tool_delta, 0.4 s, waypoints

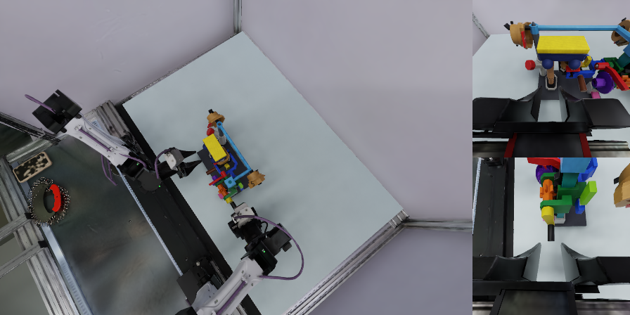R 8 845 13, -46 52 72, 84 1 54, 45. L -156 819 223, 82 15 55, 55 1 -83, 36. Camera 955, 0 97 26, 100 0 0

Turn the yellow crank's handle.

R504496454500502500501 L500500500500500500501
